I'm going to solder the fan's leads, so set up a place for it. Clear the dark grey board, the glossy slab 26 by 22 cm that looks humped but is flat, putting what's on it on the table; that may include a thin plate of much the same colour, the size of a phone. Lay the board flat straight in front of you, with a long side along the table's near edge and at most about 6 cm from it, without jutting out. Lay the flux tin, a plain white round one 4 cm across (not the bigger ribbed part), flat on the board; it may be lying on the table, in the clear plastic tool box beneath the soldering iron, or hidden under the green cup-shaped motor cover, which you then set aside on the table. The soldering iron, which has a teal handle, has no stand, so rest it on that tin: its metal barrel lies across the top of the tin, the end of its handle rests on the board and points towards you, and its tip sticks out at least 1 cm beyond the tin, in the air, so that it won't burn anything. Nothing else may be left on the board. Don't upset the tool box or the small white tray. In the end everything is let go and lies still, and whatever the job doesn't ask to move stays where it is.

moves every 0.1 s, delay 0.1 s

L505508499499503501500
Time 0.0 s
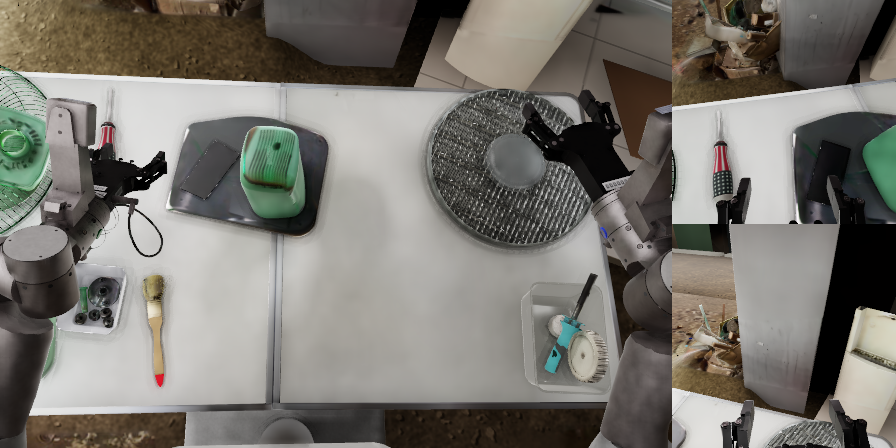C573 R583638333475523594597497526070e593661199 L443680330514559579599498485070e409664205

L510515497498506501500
L519529495495513502500
L525539494493518504500e466481514
L524544499493519505500e467480525
L524543504493519505500
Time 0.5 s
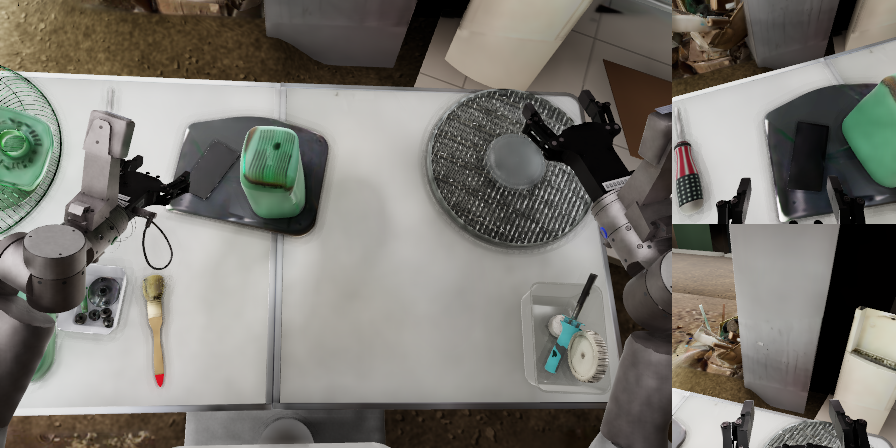C573 R583638333475523594597497526070e593661199 L453694328530566569592499461070e401659210

L516533509495514504500
L510522512497509502500
L504510508499504501500
L501503503
hold
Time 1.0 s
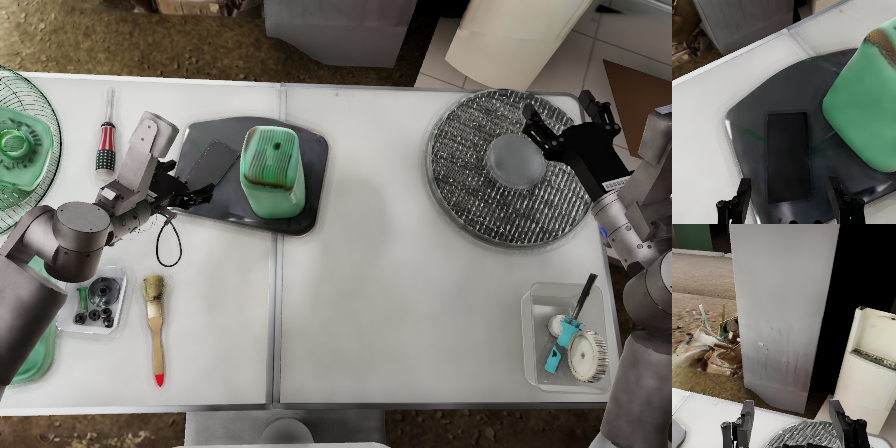C573 R583638333475523594597497526070e593661199 L459705331537571560586500448070e397656220

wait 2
L503506507
L507513512
L511518515500502500500
L512520516
L509517514
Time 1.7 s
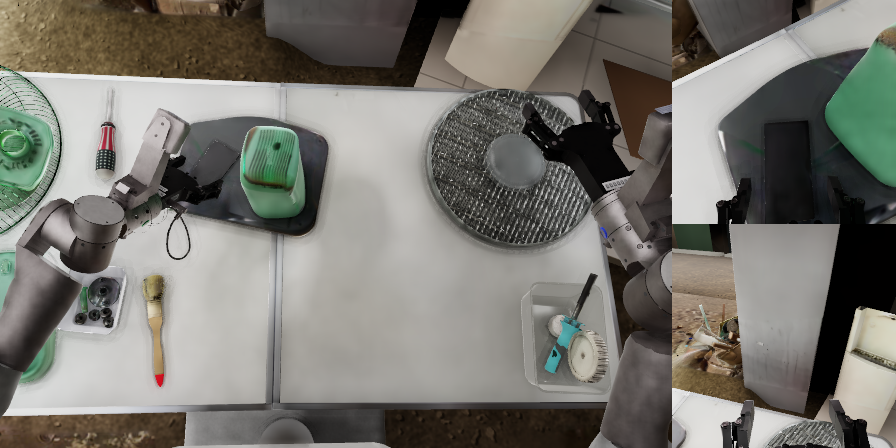C573 R583638333475523594597497526070e593661199 L462711336537571560585501447070e400658224

L508513511
L505508508
L504506506
L502503503500501500468
L501501501500501500468
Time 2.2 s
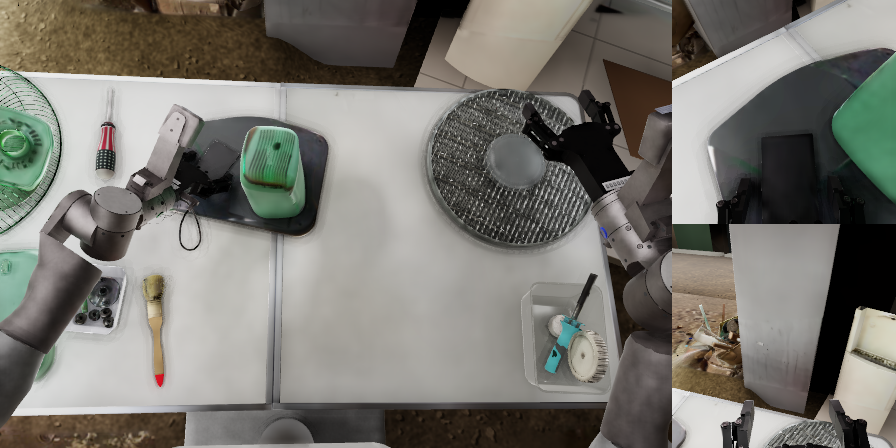C573 R583638333475523594597497526070e593661199 L465715340538571560584500446059e403659228

L500500500500500500479
L500500500500500500488
L500500500500500500488
L501500500500500500488
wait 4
R492505500499496499500 L499488499
R484511499498492498500 L498476499
R471523498495485496500 L486467492
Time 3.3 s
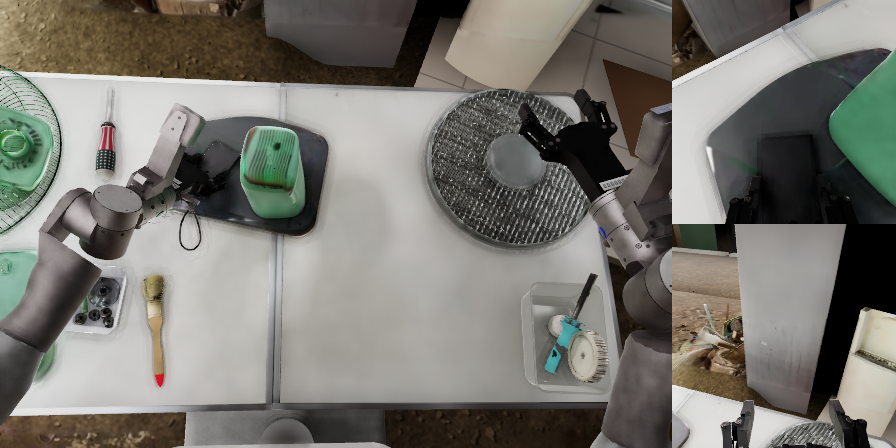C573 R580639333470524593595496531070e596659201 L465711339537571559584501446051e401657226

R461530498494480494500 L473466483
R455536498493476492489 L457477472
R451538497492473492489 L448486464
R450539498492472491487 L443503460
R451538499492472491492 L443515460
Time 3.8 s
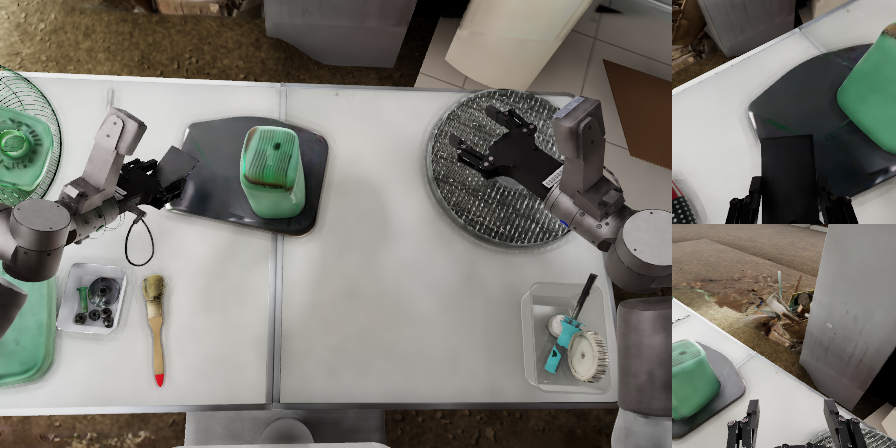C573 R555657331437540567571493570057e606652210 L444701327538569561584501446051e388647214

R451537499493472492489 L452529464
R452535500494472492492 L461534471
R451535501494474492489 L476533481
R450533502495475493493 L487528490
R450532502496478494500 L497519496
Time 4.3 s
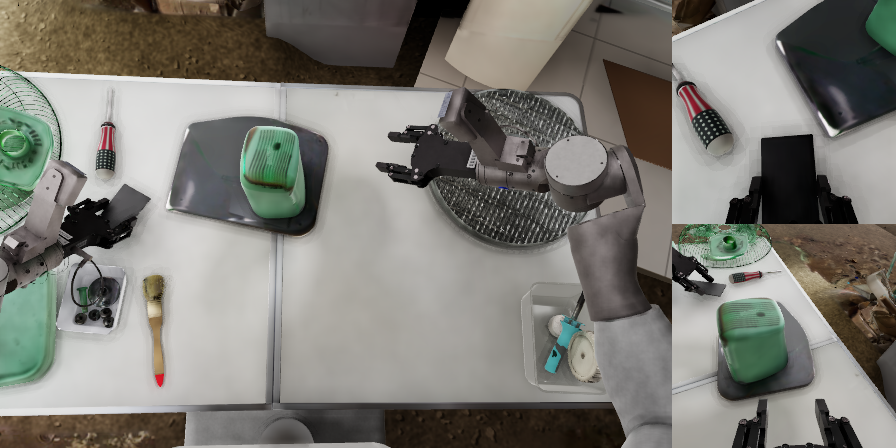C573 R529677329421556524527497596041e605647235 L428714316537570560584501446051e381638203

R453531503496481495500 L499514498
R464523502497486496500e479491537 L500505501500500499518
R475517502498491497500e488489527 L500502501500500499518
R490509503500496498500 L500499501500500500513
R497503501
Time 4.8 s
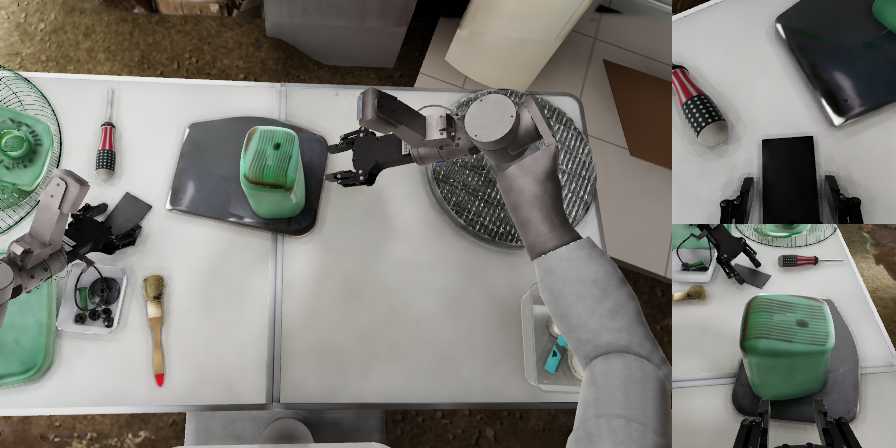C573 R513688330421561504505500600040e596646252 L427718315538571560584500446067e381639203

hold
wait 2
L500490498500501501500
L499480495501501503500
L506470499503503502500
L515465502504505499500
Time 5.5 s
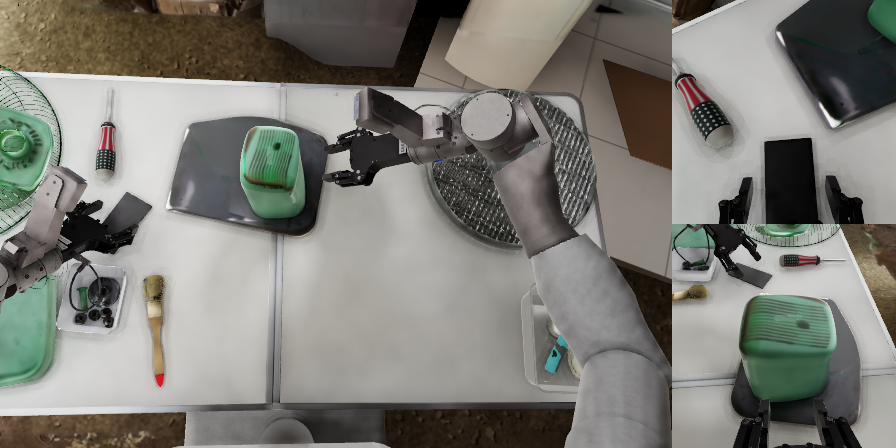C573 R513688330421561504505500600040e596645252 L428711315537571560583503445067e380637203

L528460511506508493494
L538458517507511488494
L544461525510514484489
L547466528511516483492
L546476528511518484489
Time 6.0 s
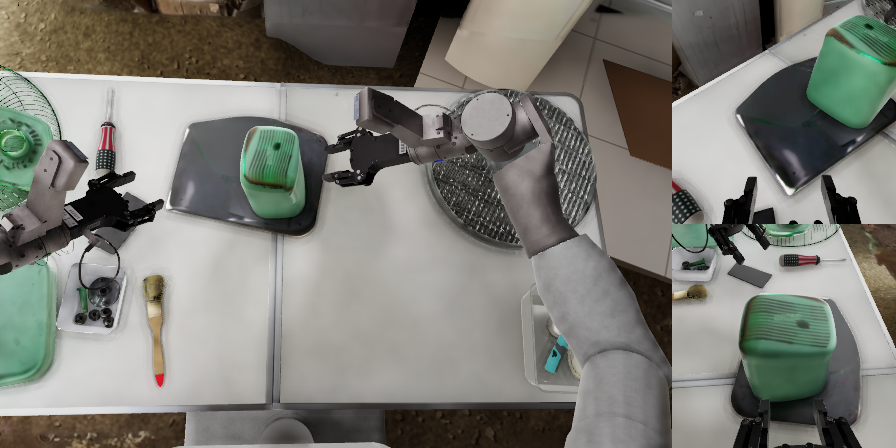C573 R513688330421561504505500600040e596645252 L449692322565551557568494427056e381639210

L547479529512521485492
L539488525510523491491
L531492522508523497494
L522497517505524505493
L518500513503525511495
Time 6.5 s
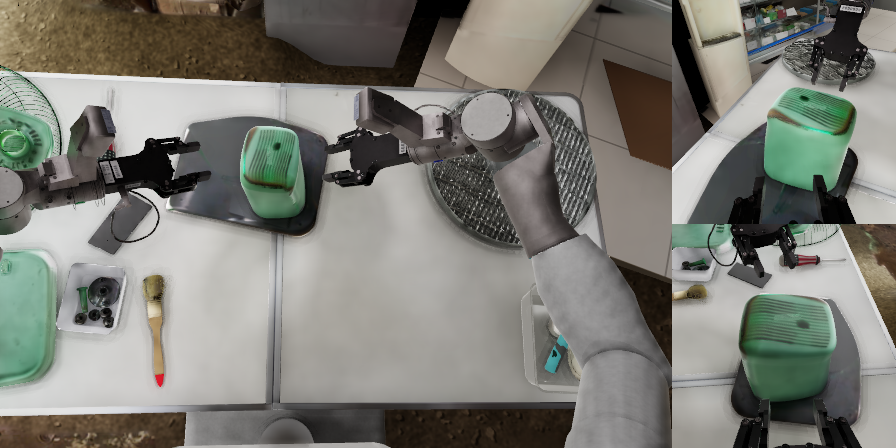C573 R513688330421561504505500600040e596645252 L468687330589536527530499404043e392647232

L512499510500523516500
L509500507498521519500
L506500505498515516500
L505500504498510512500e504475531
L502501502499505507500e499481517
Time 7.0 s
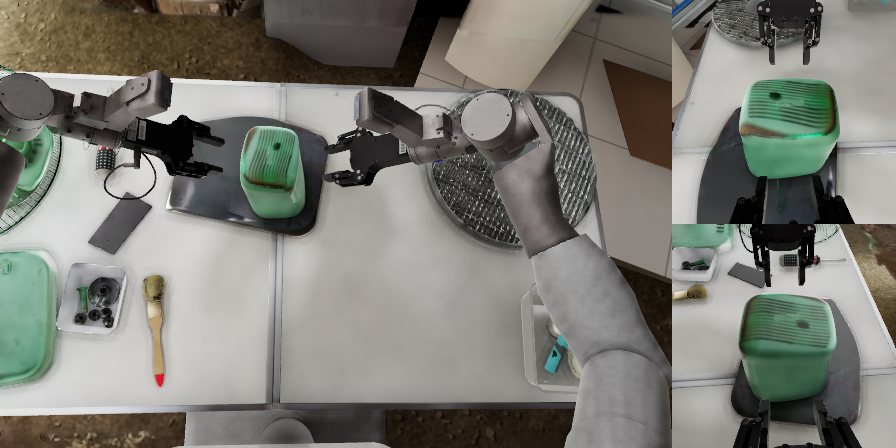C573 R513688330421561504505500600040e596645252 L473688332581559497497500400040e399641252

L498501502500502504500
L498502501
hold
hold
hold
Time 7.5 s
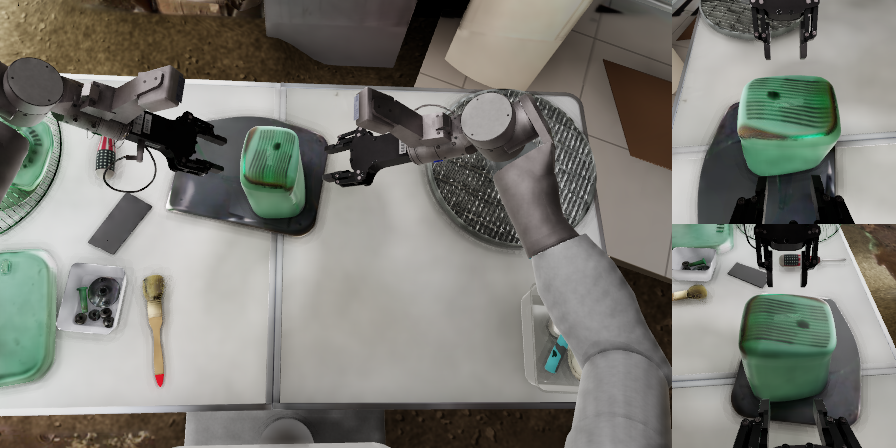C573 R513688330421561504505500600040e595646252 L473688332579562496495500400040e399638256

hold
R494508500 L505508499
R488516500 L510516499
R484517498 L513517498
R485513498e494498507 L513514498e501498503
R486507499e497495508 L512508499e498494503
R490503500 L508505499
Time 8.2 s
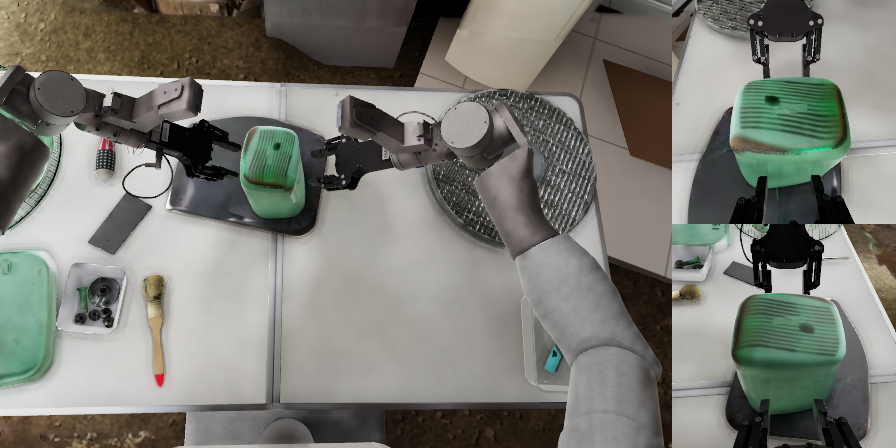C573 R507694330421561504505500600040e593646254 L479694332579562496495500400040e401638257

R491500500 L507501500
R491500500 L507499500
R495500499 L505499500
R497500499 L504499500e497495501
R497500499 L504499499e497496501
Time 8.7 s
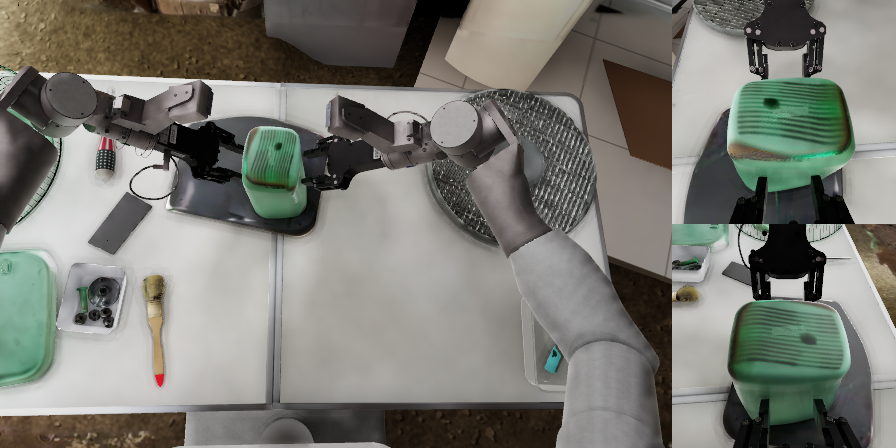C573 R505694331421562504505500600040e592646255 L480695332578562496496500400040e401637258

R496499499 L503498499
R496499499 L503498499
R496499499 L503498499
R497499499 L503498499
R497499499 L503498499
R497499499 L503498499
R497499499 L503498499
R497499499 L503498499
R497499499 L503498499
R497499499 L503498499
R497490499 L503489499
R497481498 L504480499
R507475498 L514476500
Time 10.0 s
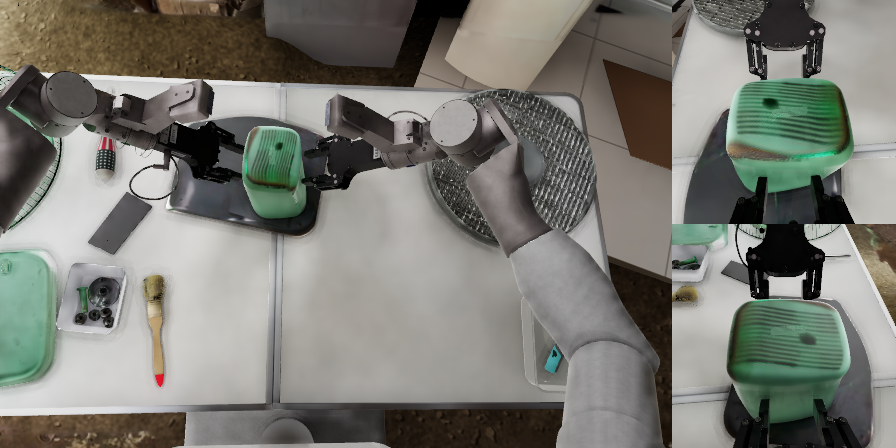C573 R505693331422562504506501600040e594645254 L480692332578563496495499400040e401636259

R517474499501500501500 L524477501
R533481499501502501500 L539483500501503499500e510492515
R543486498501502501500e531484487 L549487500501504499500e518493520
R548492496500502501500e532482485 L554493499500505500500
R549494497501502500500 L555495499500504499500
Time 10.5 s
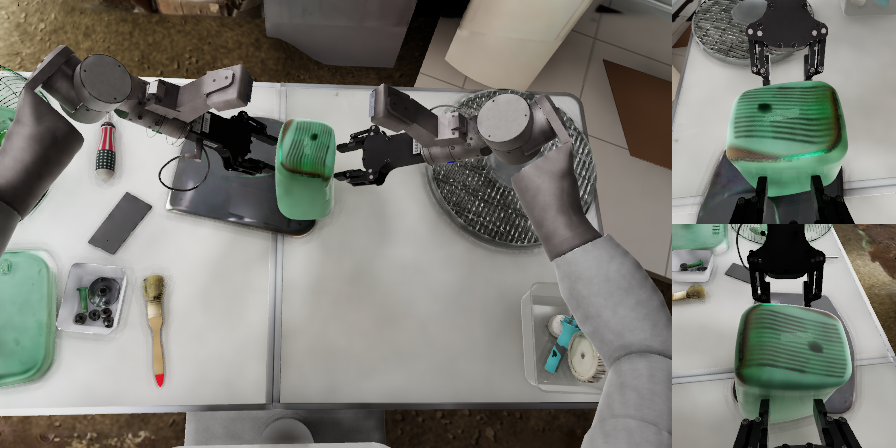C573 R523685330421561507509500600040e603640249 L499685332578562494492500400040e406634264

R549497496501502500500 L554498499500504499500
R548498496500502500500 L554499499500504499500
R548501497500503500500 L554502500500503499500
R548504498500503501500 L554504500500503500500
R537512498500502501500e511489492 L543512499500503500500
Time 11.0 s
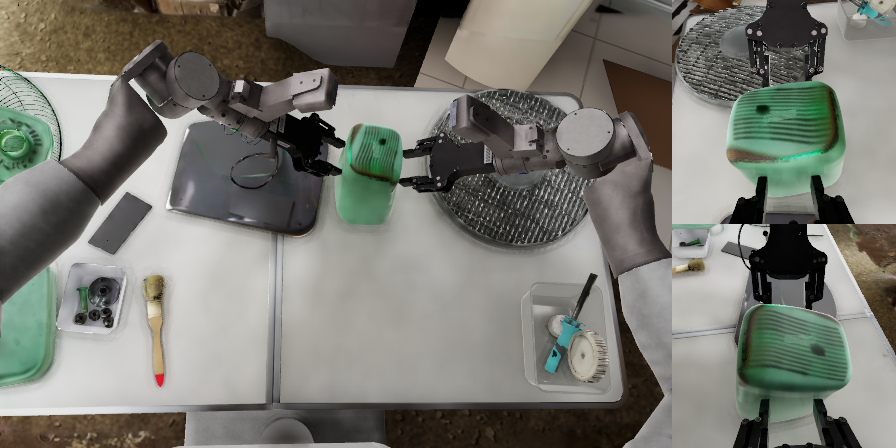C573 R549686328422562511514500599040e613634242 L524686332578562490487500401040e423635271

R527518499500503500500e507492496 L533517499500503499500
R513520498 L518520498
R503518499 L508520498
R497515499 L502517499e506500501
R497511499 L502513498e504498502
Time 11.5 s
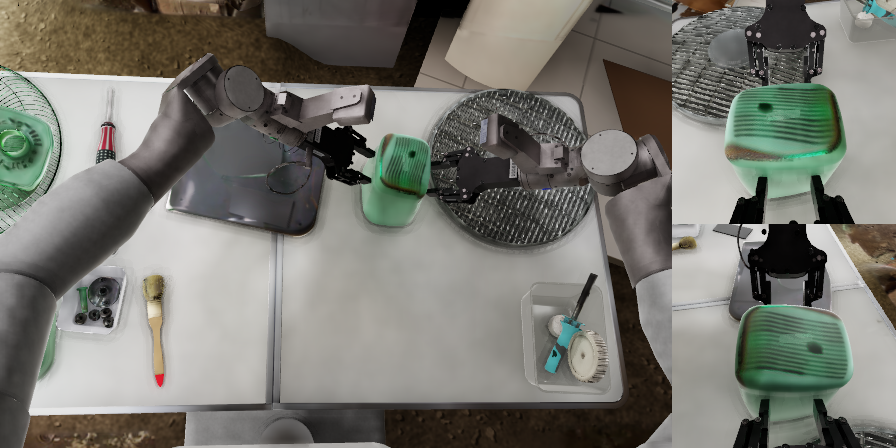C573 R556695327423562513517500599040e615633241 L532695332578561488485500401040e434636274

R497505499 L502506498
R497502499e500497503 L502501498
R503501498e502494502 L496499500
R509500498 L491499500
R515498498 L486498502
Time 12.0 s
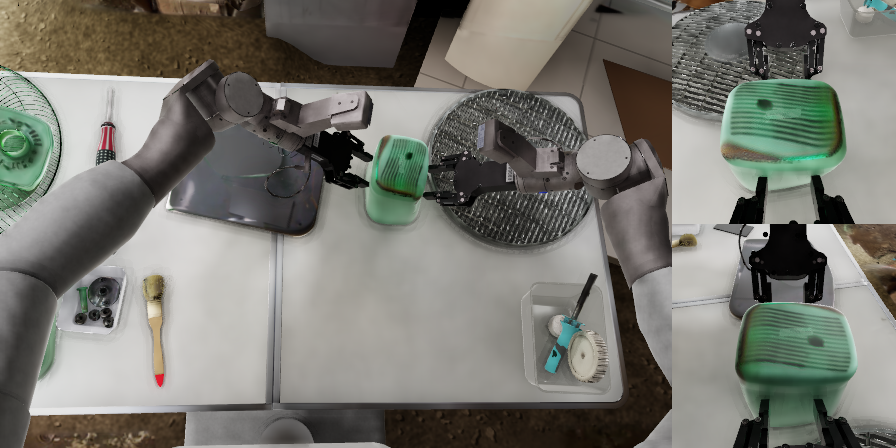C573 R557697327422561513516500599040e615632241 L531696331578561487483500401040e433636274

R518496498 L482497504
R512496500 L488498504
R506498501 L495499503
R503498501 L498500502
R502499500 L498500502
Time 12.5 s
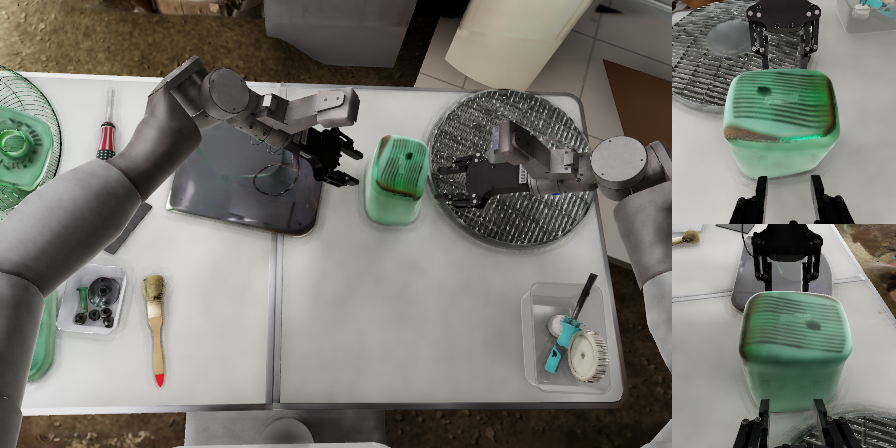C573 R561696326422562513516500599040e616631240 L527696332578561487484500401040e430635274

R502499501 L498500502
R502499501 L497500502
R502499500 L498500501
L498500501
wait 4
R503489499499502501500 L498497500504497499500
R506479499498504501500 L496493501508495497500
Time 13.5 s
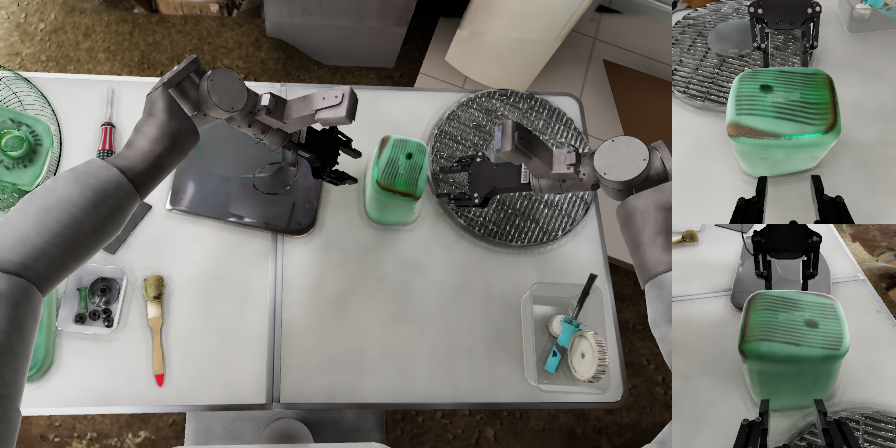C573 R562694326422561513518501598040e617630239 L527695333579561491486503401040e426637271

R500469499495509501500 L488494499513489493500
R491463499492514502500 L483494500516483490500
R472462499490519503507 L471496496512480489506
R458465501489523503507 L464495496507479488506
R448474499488521502509 L452494501499477489509
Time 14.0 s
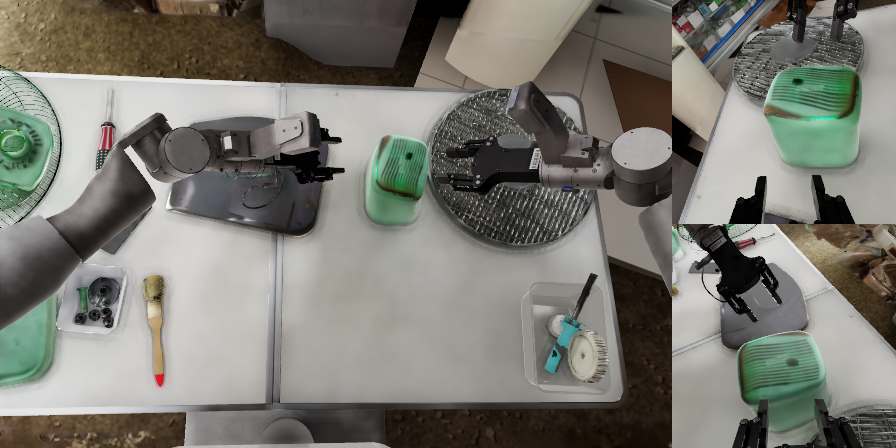C573 R554677328426561529547517586046e621626234 L515690336584545530520525405044e407643257

R446482501489520501506 L445493503492476489506
R448489503491518502507 L442492507487476491510
R452493502492515502505 L443495508483477494507
R459499503492514501506 L445495510481479496510
R460500503493514501500 L447497511480480497507
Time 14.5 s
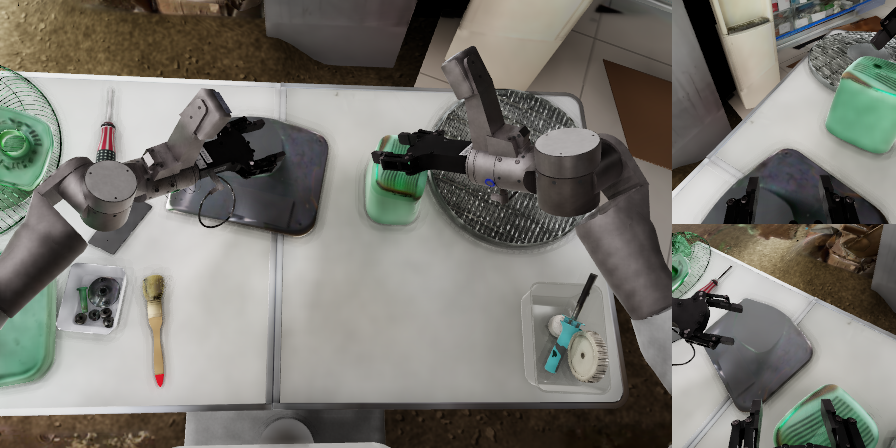C573 R532672332438566542573532560056e615635236 L487687341572546552560496420058e393644242

R463504503494514501506 L449501512479479499509e496500491
R463506503494513501500e468528513 L451504513479480500506e501504496
R464514504493516501507e465525514 L455510513480479500506
R464520506493519500505 L454517515480478502500
R468534505492522499506 L464525511484480502500
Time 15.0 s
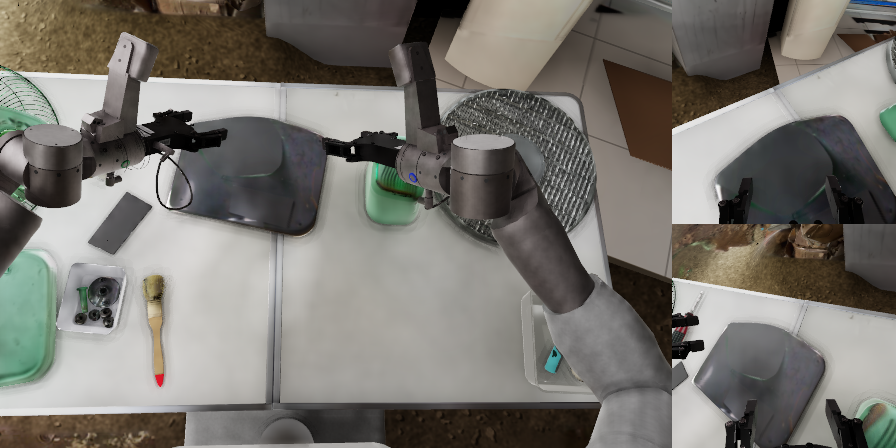C573 R516678336453571552588537530066e597650242 L461692348550569553585472456069e393645240

R473546505492525498500 L472528511488480502500
R484553502495524496500 L487528504493485501500
R492554500497522495500 L498525501497489500500
R499543498500516494500 L502515499499494500500
R498529496503510495500 L502506498e498499500
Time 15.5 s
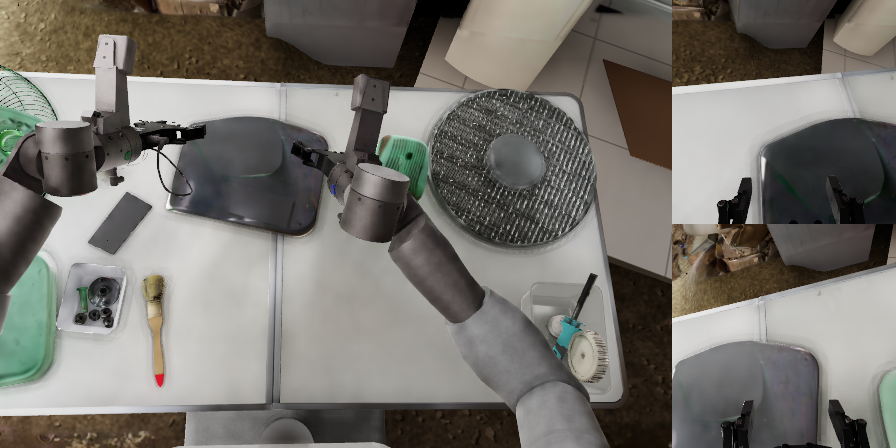C573 R511700340481576562594532489069e579661242 L454703351534576556594471481069e399651241

R499514497502505497500 Le495496501
R499508497
R500502500
hold
hold
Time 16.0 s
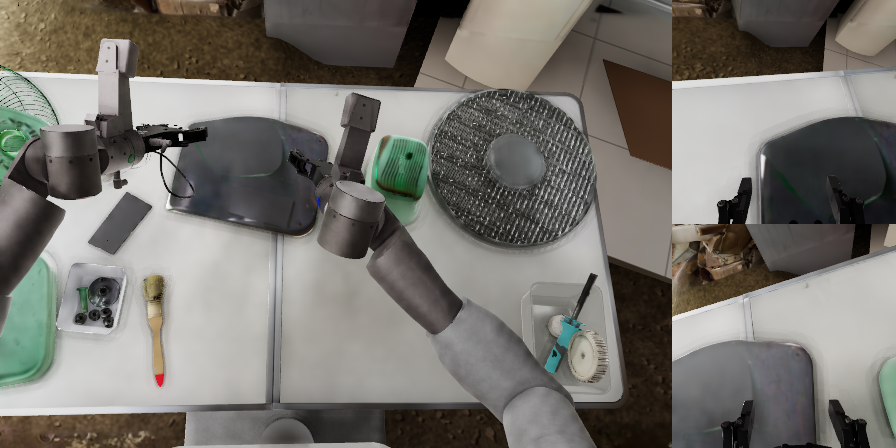C573 R511703339486576564595529486069e575663240 L454703351534575556594471481069e399651241

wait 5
R500511500 L499511499
R500521500 L498522499
R499527499500498500500 L499529496499499500500
R497526499 L501528495
R496521499 L505522495499499500500
R492515499499499500500 L507517496499498500500
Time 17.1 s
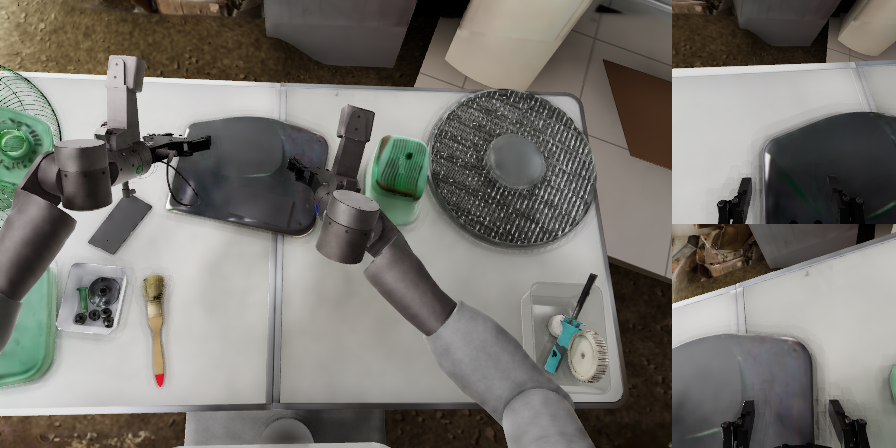C573 R510714340486575565595529487069e575663240 L455713350534575557594471482069e401652240

R489507500 L509509497
R490502502 L509505496
R491501501 L507502498
R493501500 L508502498
R496501499 L504502498
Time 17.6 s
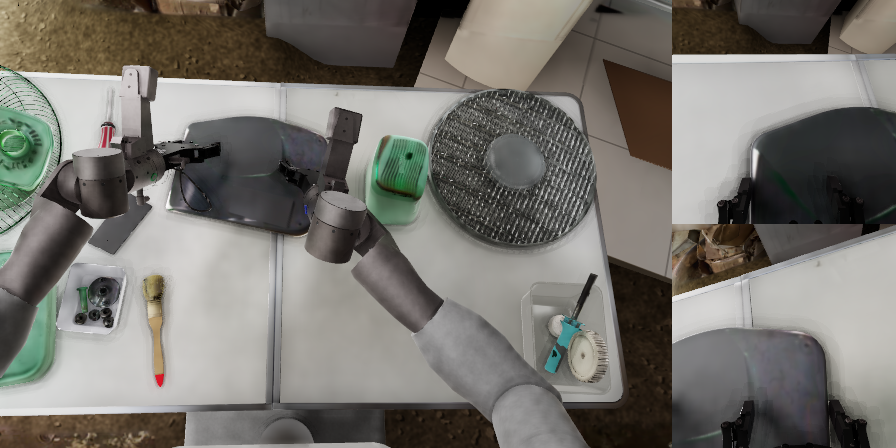C573 R506715341485575564595529488070e572663241 L458715350532575557594472484069e403654240

R496501499 L503501498
R496501499 L503501498
R496501498 L503501498
R496501498 L503501498
R496501498 L503501498
R496500498 L503501498
R496501498 L503501498
R496501498 L503501498
R496500498 L503501498
R496501498 L503501499
R496501498 L502501499
R496501498 L502501499
R496500498 L502501499
R496500498 L502501499
R496501498 L502501499
R496501498 L502501499
R494501498 L504501498
R493501498 L506501498
R495500491499498501500 L508501490
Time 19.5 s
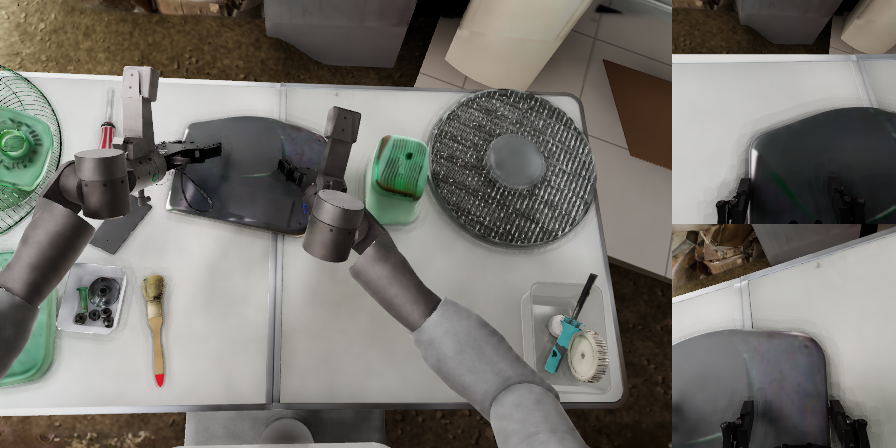C573 R506716341486575564595528487070e572664241 L458715350532575558595472484071e403655238

R496500484 L509501482499500499500
R498501474499497501500 L511500474499499498500
R498501469500497501500 L511500471
R499501467500496501500 L512500469500499499500
R499501467499496502500 L512500468
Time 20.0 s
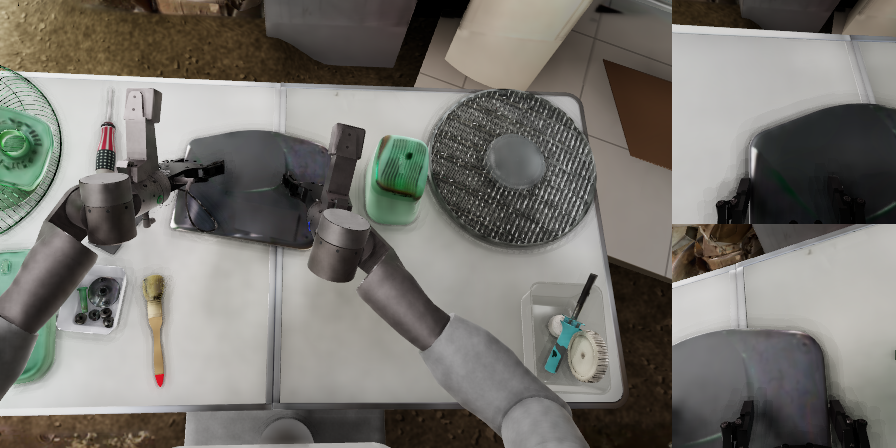C573 R508716332485575565596528490070e577664235 L460716338530576558595472487071e401656231

R500500467499497502500 L512500467
R499500467499497501500 L512500468500499498500
R498501466499496501500 L511500469
R498501467499496502500e511501476 L511500468499499499500
R498500466499496502500e511501475 L511499468e500502476
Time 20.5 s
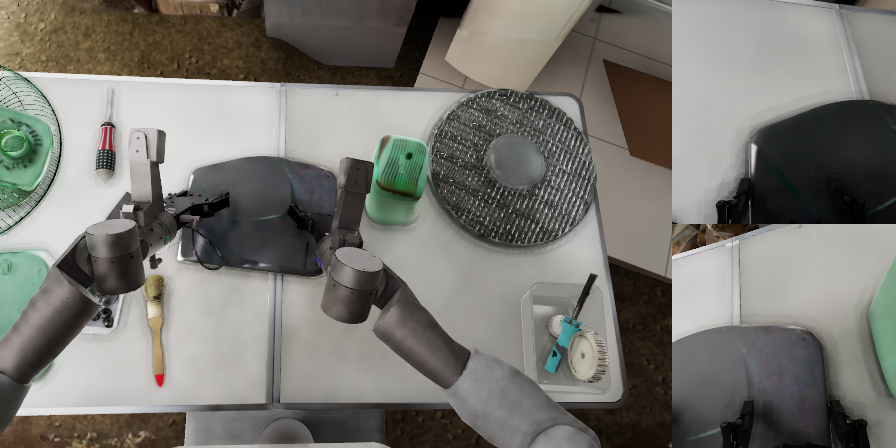C573 R511716318484575564596527493070e584664226 L463716323528576559596473490071e398657219

R499500466498497502500 L512499469500499498500
R499500467498497502500 L512499469
R499500467499497502500 L512499468499499498500
R499500466499496502500 L511499468
R499501466499496502500 L512499468500500499500
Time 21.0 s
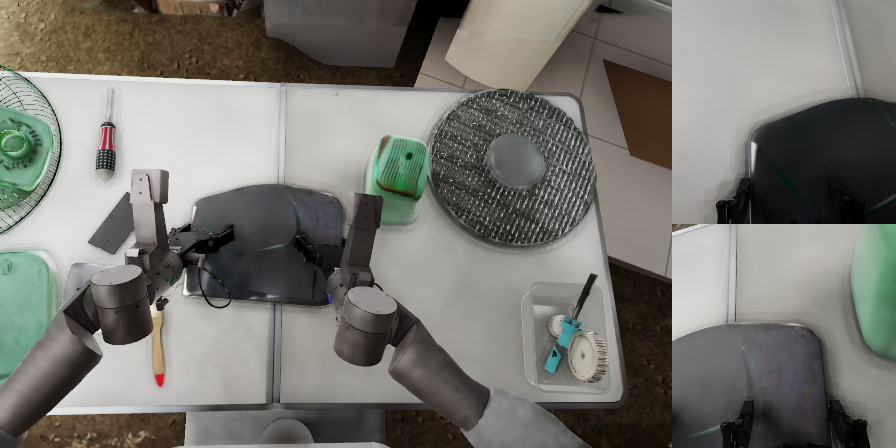C573 R514716304482575563596528495070e591663216 L466716308527576560596472492071e397656208

R499501466499496502500 L511499468500499499500
R498501465498497502500 L511499468
R498500465498497501500e511493479 L511500468500499499500
R499500465498496501500 L512500468
R500501465498496502500 L512500467499500499500
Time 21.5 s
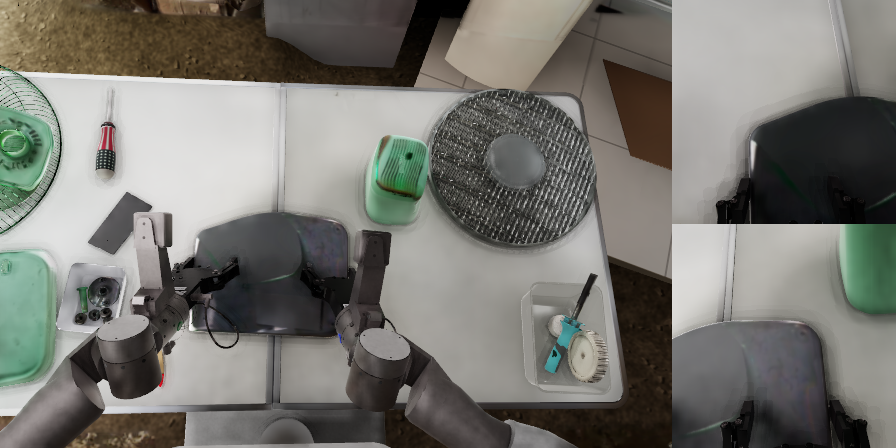C573 R517716291480575563596527498070e597659207 L469716294525575561596472495071e395654199

R499500466499497502500 L512500467499499499500
R499500465499497502500 L511500467
R499500465498496502500 L511500467
R498500469498496502500 L510500472499500498500e502494482
R497500474498497502500 L509500477e503496485
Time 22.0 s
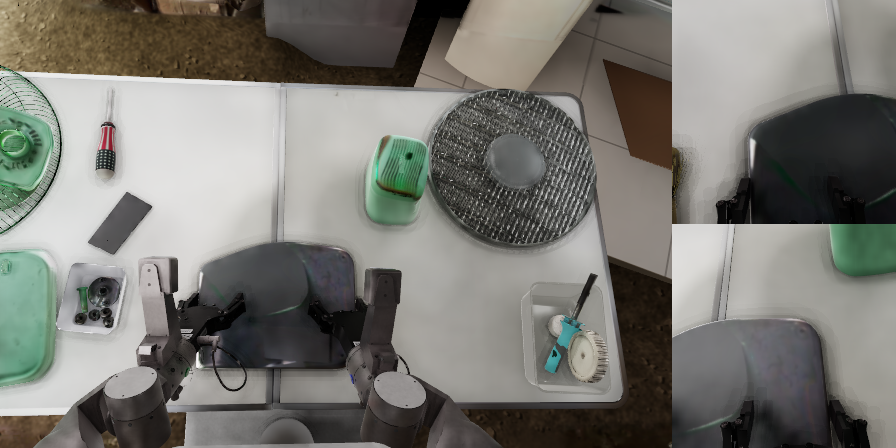C573 R520716278478575563596527501070e604653201 L472716279524575561596472497071e394651191

R496500479498498502500e504494489 L508500483499499499500
R495500482498498502500e502496490 L507499487
R499499487498498502500 L501498492
R504498491498498502500 L495497496
R506493495 L491493499
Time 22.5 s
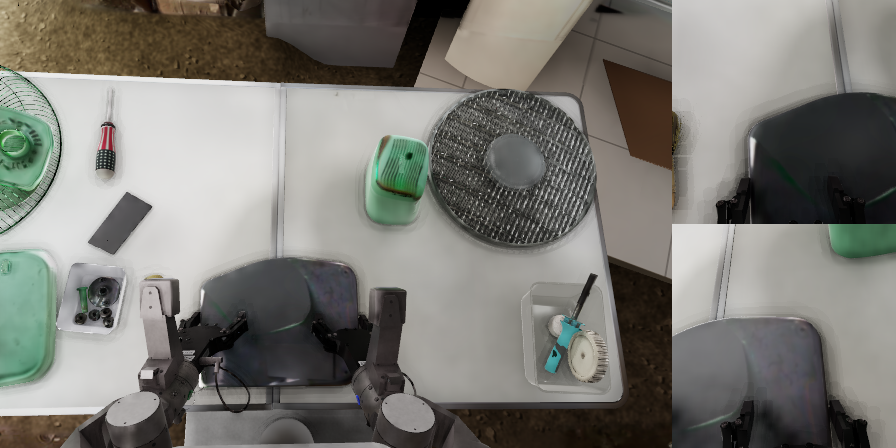C573 R521716272476575561596529503070e607650198 L473716273525576560596471498071e394649187

R508489498 L488489502
R505490501 L490492504
R502495501 L493497504
R500497501 L494500503
R500497501 L494501503
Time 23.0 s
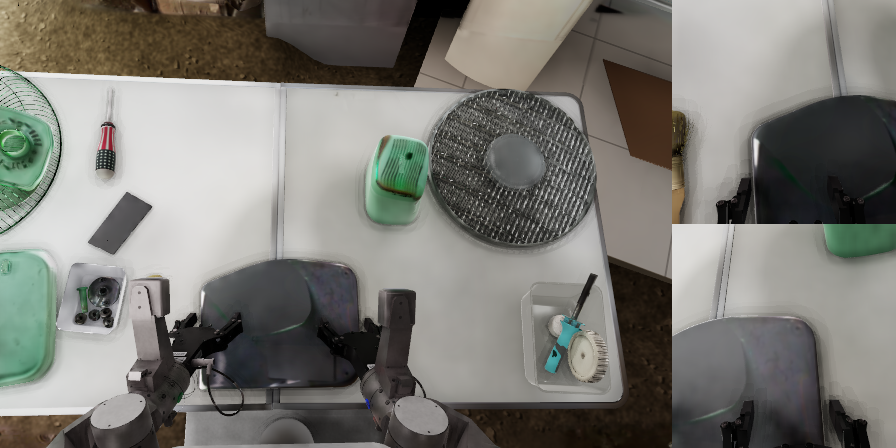C573 R523714271475576561596529503070e610647198 L471713273526576560595470497071e392646187

R500497501 L494501503
L496501502
L497500502
L498500501
hold
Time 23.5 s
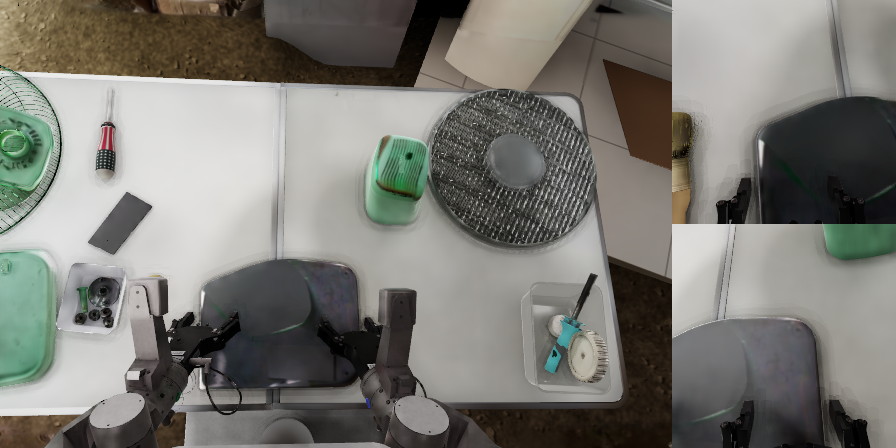C573 R523713272475575561596529503070e611645199 L470713273524576561596471498071e391646187

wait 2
R502495502498497503500 L498493503504499500500
R503490503496494505500 L496486506507498501500
R511484511492487507500 L495484509510500503500
R514482514487480509500 L493484515513502505500
R529478528488480501493 L488489522508506505500
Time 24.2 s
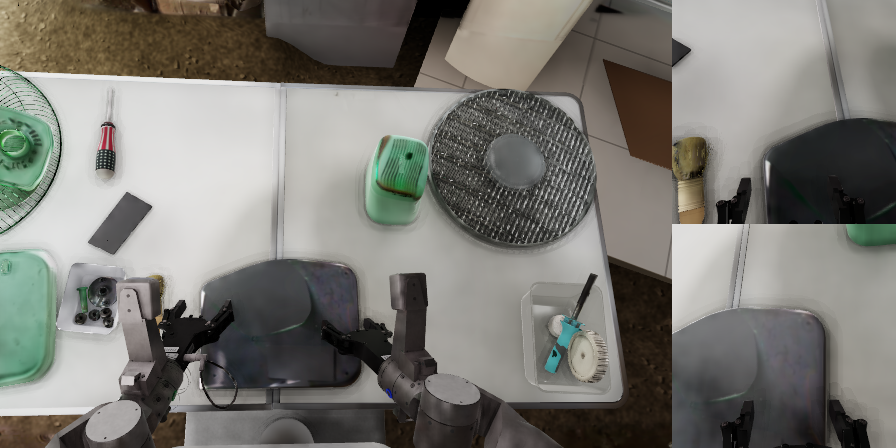C573 R524709271455579541589543515070e618637205 L467706279521566573597476494071e389643189

R536477532488482495493 L483493528502509505500
R544476536490486488489 L473494541499511505500
R549476536492489482492 L470498546496513505500
R552476531495494478488 L471499541499508505500
R553477526497498477492 L477499532501502503500
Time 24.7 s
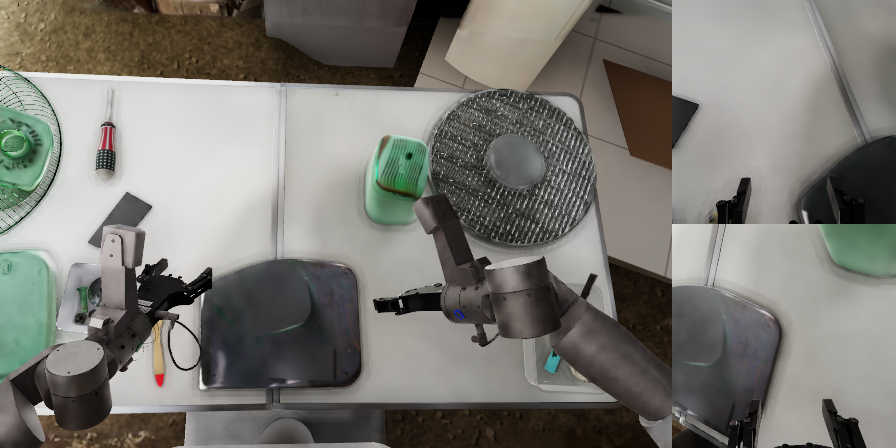C573 R547698281470595510592526529054e625625219 L456705297529569566596483477071e382639199

R557480513498502477488 L490502514
R562482507500505477491 L496500506
R565484498501508479487e513458495
R564486493502511482492e514454486
R566488490504514485488
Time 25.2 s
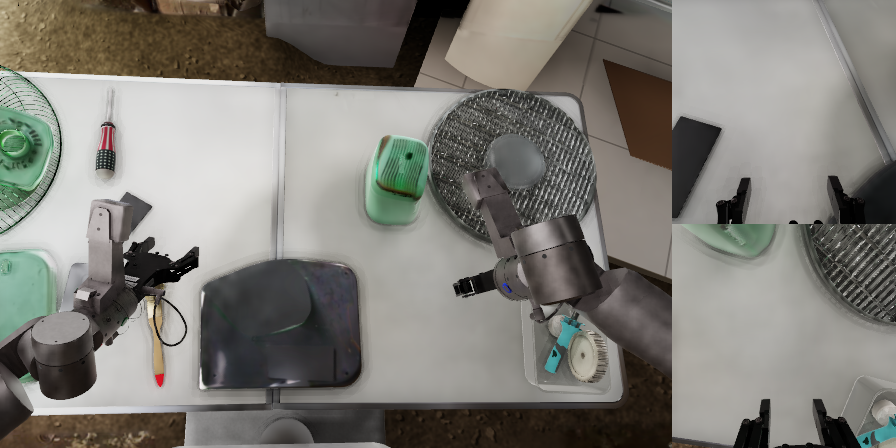C573 R578690281508599507598490518035e627611221 L454706300528570566596483477071e381638202

R565490488505516487492
R566495484505520490492
R565499483506523493500
R557506486507524497500
R546511490507525501500
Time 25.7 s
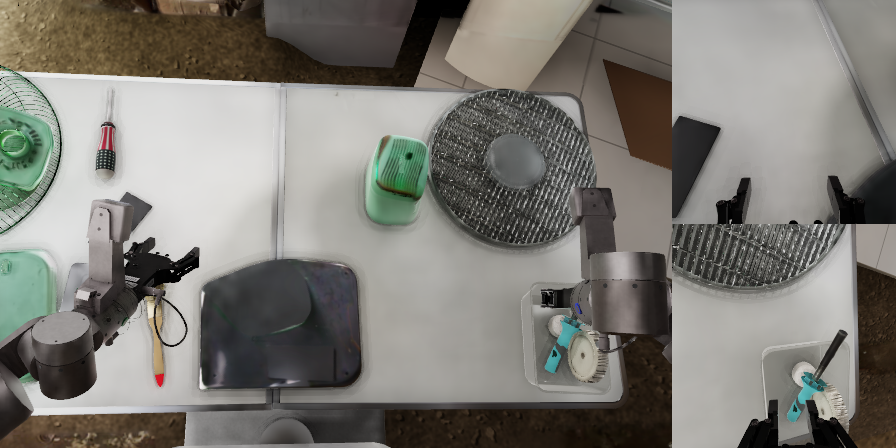C573 R608688275525596512595478480024e629588209 L454706300528570566596483477071e381638202

R531513495506520503500
R518513498505515504500
R508509499503508502500
R506503500500503500500
R503501501
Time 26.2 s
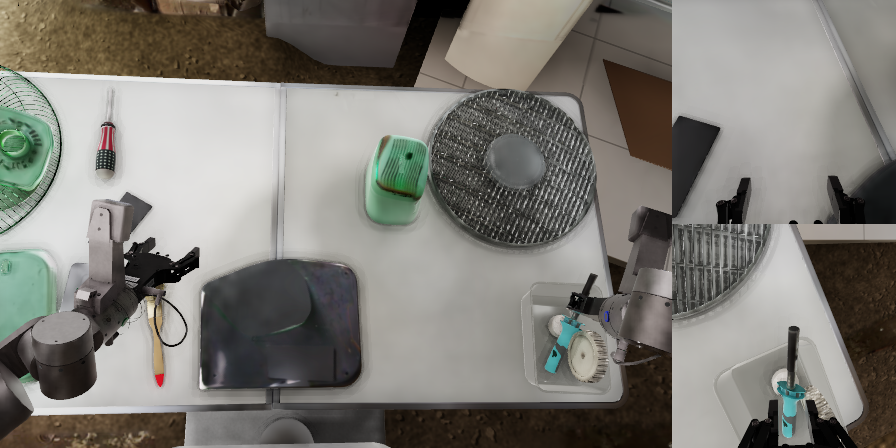C573 R615693273523596513590484458024e628582206 L454706300528570566596483477070e381638202

R503500502
R503500501
R503500501
R502500501
hold
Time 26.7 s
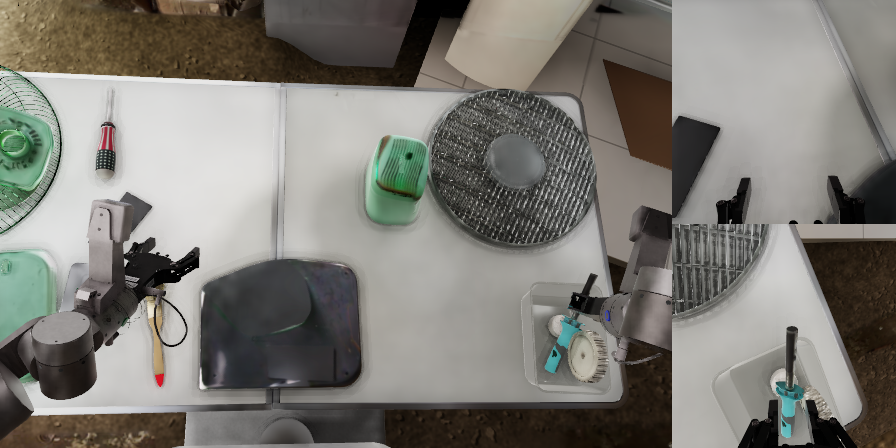C573 R616693273523596513589484458024e628583206 L454706300528570566596483477070e381638202

hold
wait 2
R502509502
R504518504
R504526503
R504528503
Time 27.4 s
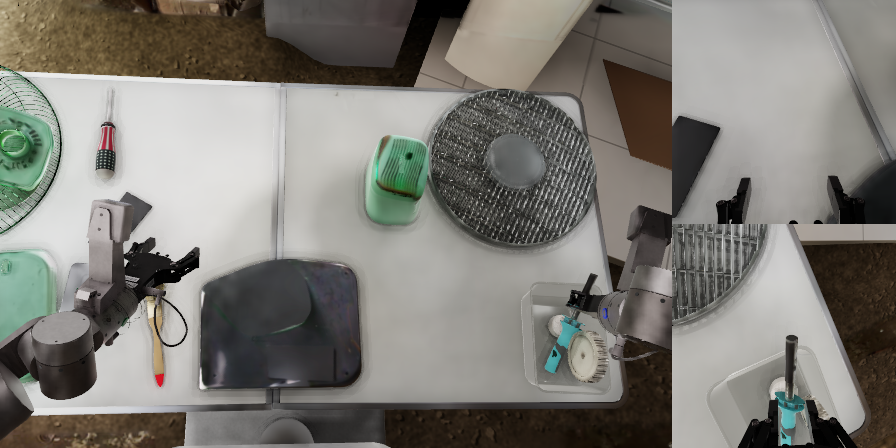C573 R618699275524596514589484458024e629586208 L454706300528570566596483477070e381638202

R503523502
R503518501
R502513500
R502510499
R501505499500500500476
